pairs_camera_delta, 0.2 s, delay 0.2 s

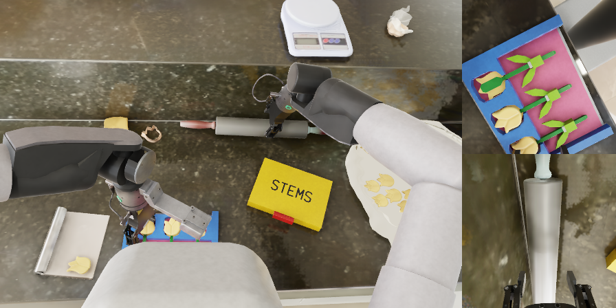R 99 -86 1002, -25 24 94, -5 96 -26, 57. L -190 166 829, -7 58 81, -42 72 -56, 57. Camera 846, 9 -56 -82

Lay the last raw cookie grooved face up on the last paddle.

R: position x=+0 y=+0 z=+0 grip=+1 | L: position x=-36 y=+12 z=-9 rotation rx=-2.4 ry=+9.7 rz=+13.0 grip=+1
